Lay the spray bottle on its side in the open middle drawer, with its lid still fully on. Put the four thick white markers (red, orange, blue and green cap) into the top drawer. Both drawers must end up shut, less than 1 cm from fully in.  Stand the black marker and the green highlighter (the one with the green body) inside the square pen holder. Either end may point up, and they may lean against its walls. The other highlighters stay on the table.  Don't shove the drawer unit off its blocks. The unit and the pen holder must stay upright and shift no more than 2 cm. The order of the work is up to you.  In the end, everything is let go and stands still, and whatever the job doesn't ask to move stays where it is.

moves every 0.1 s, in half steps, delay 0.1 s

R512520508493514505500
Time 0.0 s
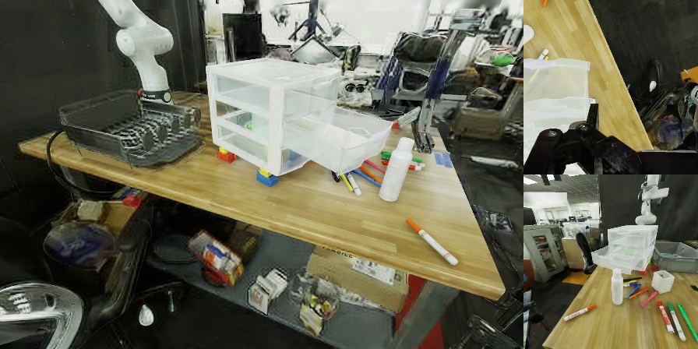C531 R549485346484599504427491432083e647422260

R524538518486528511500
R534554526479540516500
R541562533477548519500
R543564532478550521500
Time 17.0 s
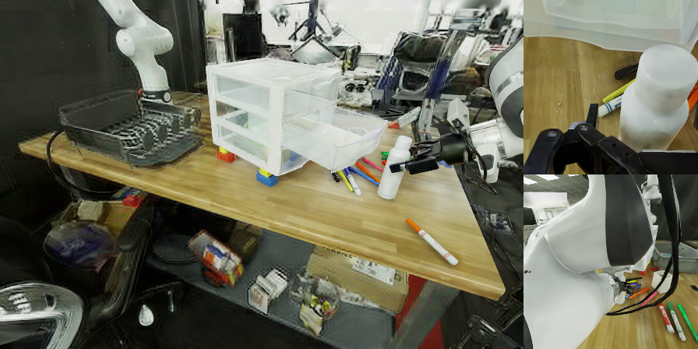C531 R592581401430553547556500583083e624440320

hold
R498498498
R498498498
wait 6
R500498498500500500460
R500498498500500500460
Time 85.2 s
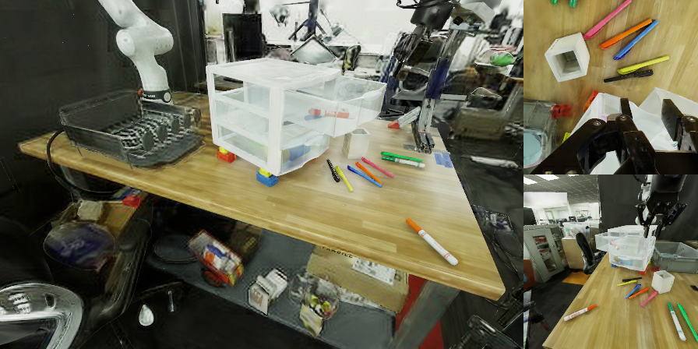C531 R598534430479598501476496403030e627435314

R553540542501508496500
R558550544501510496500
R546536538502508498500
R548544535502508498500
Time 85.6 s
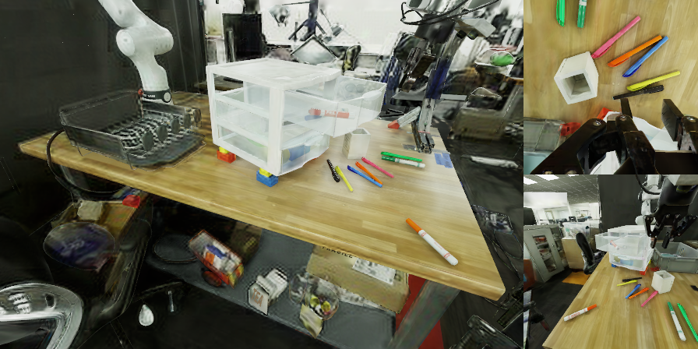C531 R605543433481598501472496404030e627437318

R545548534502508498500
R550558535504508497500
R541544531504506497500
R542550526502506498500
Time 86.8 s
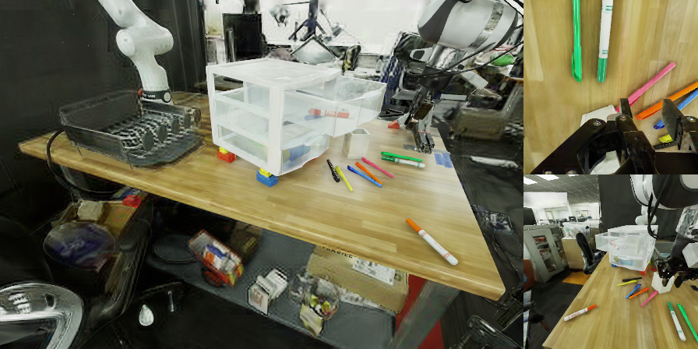C531 R621574438485599503463497407030e627449331

R534556526502506500500
R534560528504506499500
R530548529504506499500
R527542533504506499500
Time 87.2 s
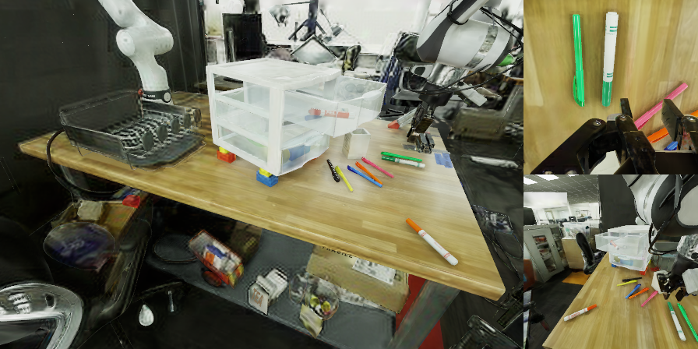C531 R626584438486599503461498408030e628454335

R523532534504506499500
R520526537504506499500
R519520535504504499500
R515516534
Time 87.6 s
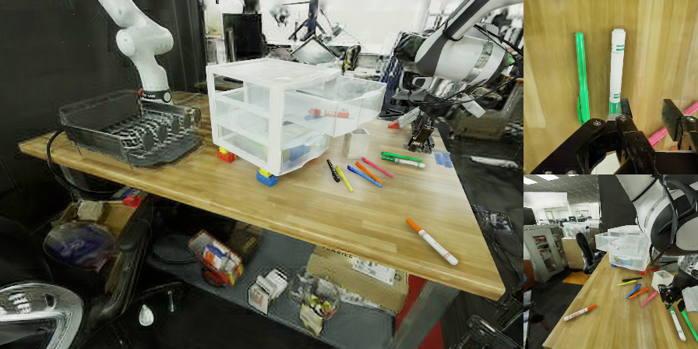C531 R629590438487599504458498409030e628457338

R513510534504504501500
R511508533
R511506533
R512506530502504502500
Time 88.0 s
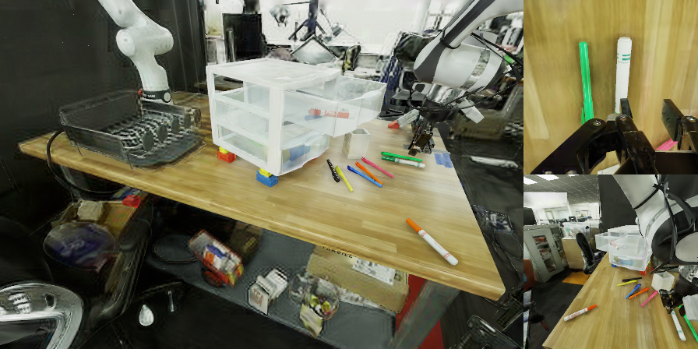C531 R630593439488599505457499410030e628460340

R512506530
R510500531
R506496529
R502490530
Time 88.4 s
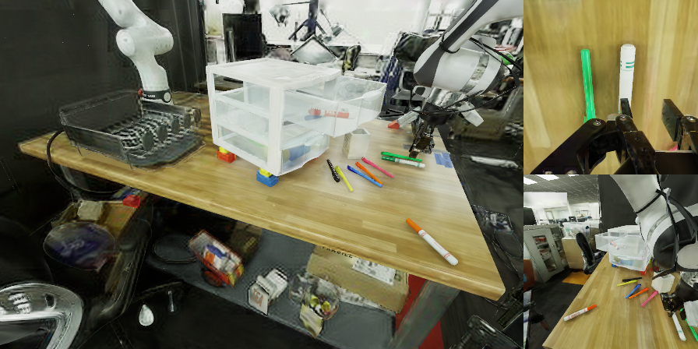C531 R632596440488599504456499410030e629461341

R502488528
R502488528
R501488526
R502490522
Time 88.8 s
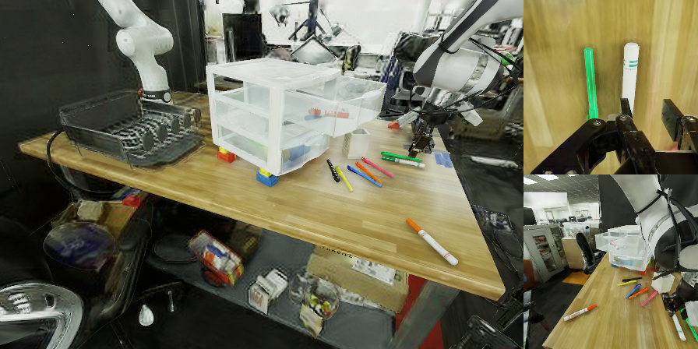C531 R632595441488599505456499410030e629462341

R501494514
R501498504
hold
R497502495
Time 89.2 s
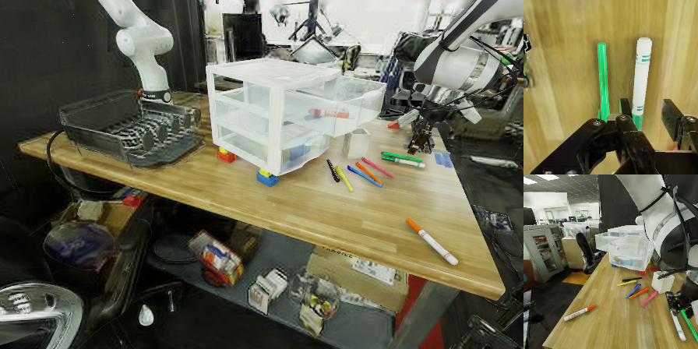C531 R632594444487599507456501410030e630463341

R497500495
R499498496
R499496496
R502496498
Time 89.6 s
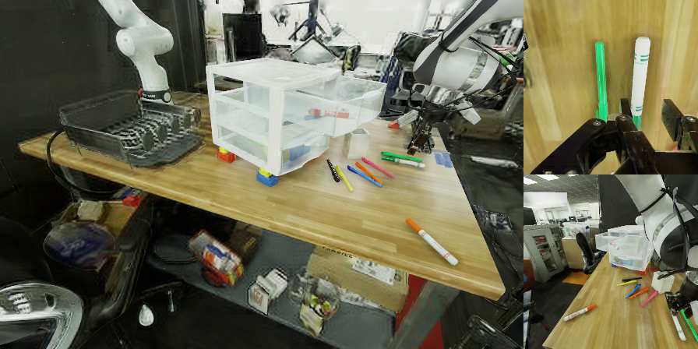C531 R632595443487599506456500410030e630463342

hold
hold
hold
R502524498500500498505
R499550496500498498505
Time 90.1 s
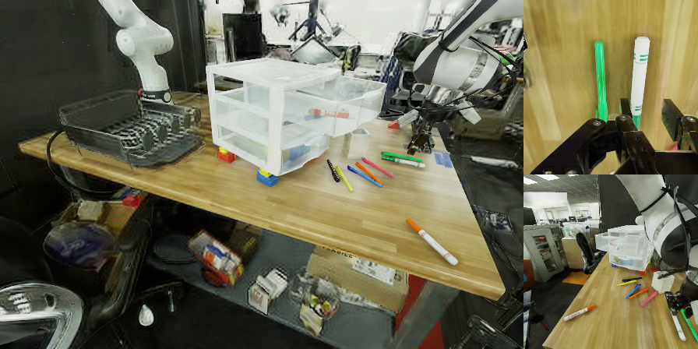C531 R632595443487599506456499410031e630464342

R499564496502498498505
R498568502
R498556511
R499540515
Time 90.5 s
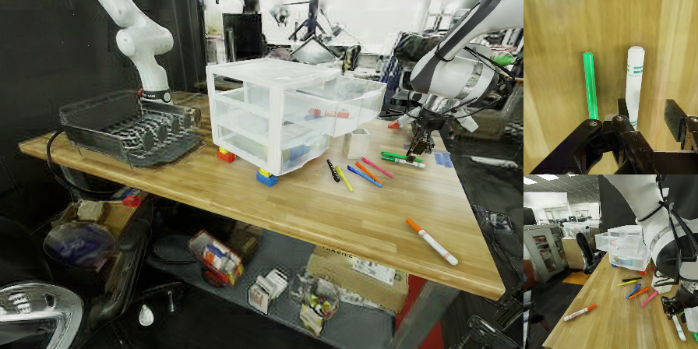C531 R632602441487599503456498410035e629466343

R499524516506498499500
R500514518506500501500
R499508516506500501500
R499506515506500501500
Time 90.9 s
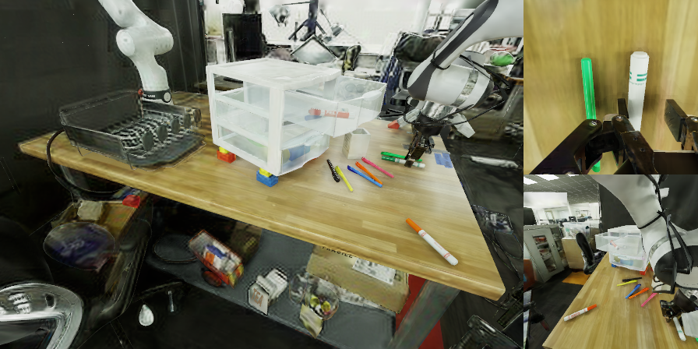C531 R632605441488599503456498410035e629469345

R498508513506500501500
R498508511506498501500
R498508511506498499464
R499506506504498499464
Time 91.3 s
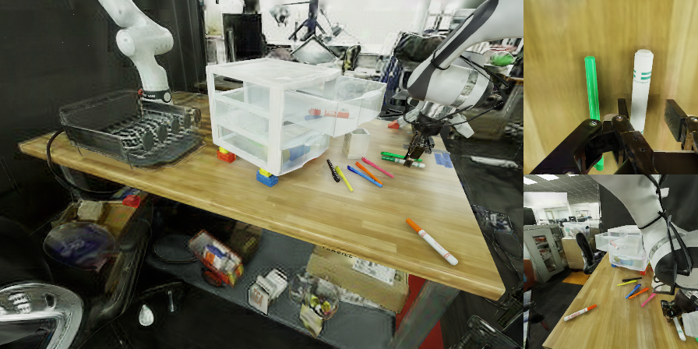C531 R631606442488599505456499410033e630469345

R499504504502498500466
R500500502502498500476
R500498502502498500486
R500500500500498500486
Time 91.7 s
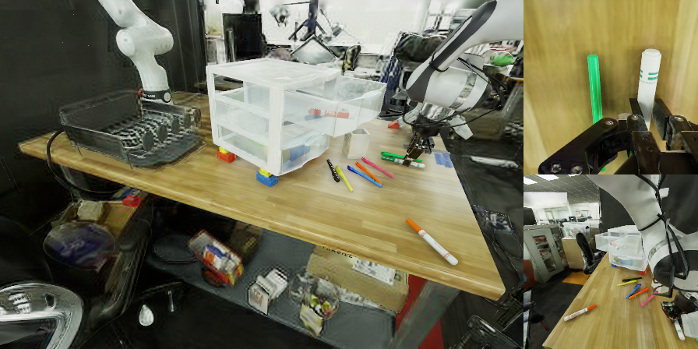C531 R631606443488599506456500410013e630470345

R500500498500500500486
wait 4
R502478498
R502458498
R503428495
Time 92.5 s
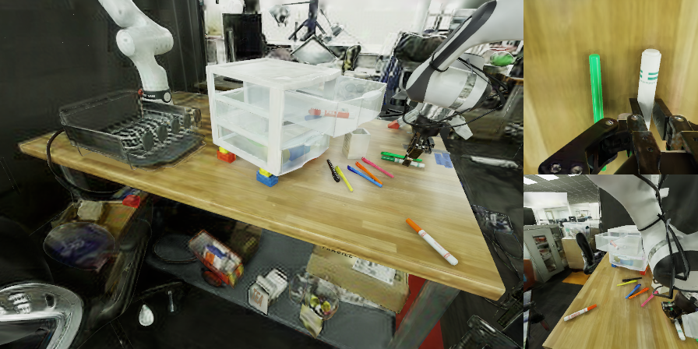C531 R631606443488599506456500410013e630470345

R507398493
R507412484
R509436474494500499490
R507464466491498498490
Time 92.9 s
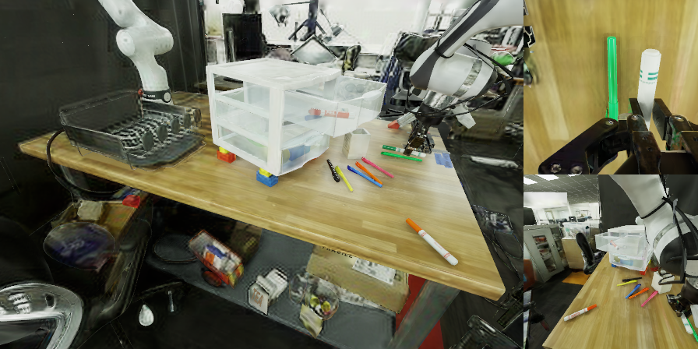C531 R631595447486599510456503410013e630465343

R507484464491498496490
R507492464491498496490
R506492468491498496490
R505488475493500497490
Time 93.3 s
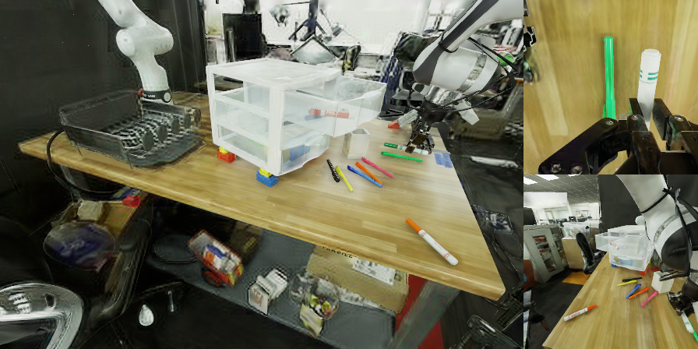C531 R632595445487599508457501410013e630463342

R503484483
R500486490
R499492496
hold
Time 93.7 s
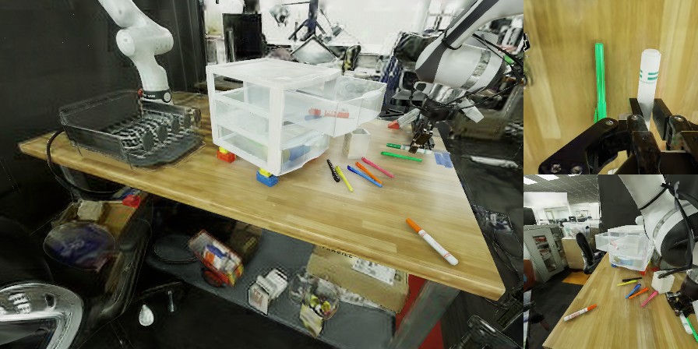C531 R632593443487599506457500410013e630461341

R500504502
R500506502
R501506504
R501504506
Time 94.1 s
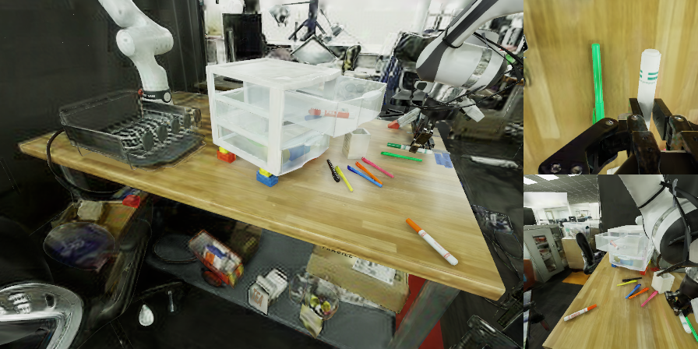C531 R632593442487599506456499410013e630460340

R501504506
R501504506
R501504506
R501504506
R498460502501490496490
R495414497501480494490
R481370487500472492490
R467340476500468492490
